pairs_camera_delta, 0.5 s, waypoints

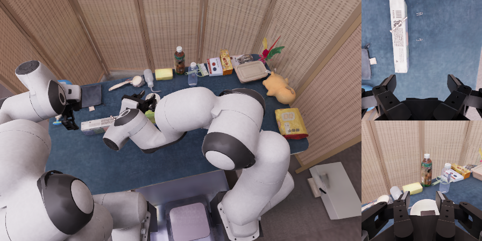R -155 -118 1010, 30 -63 72, 95 28 -15, 44. L -450 -7 927, 1 46 89, 19 87 -46, 85. Camera 1101, -2 -46 -89

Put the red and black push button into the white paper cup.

R: position x=-7 y=+22 z=-61 rotation rx=-1.1 ry=+0.9 rz=-0.4 grip=-1 | L: position x=+0 y=+0 z=+0 rotation rx=+0.0 ry=+0.0 rz=+0.0 grip=+1
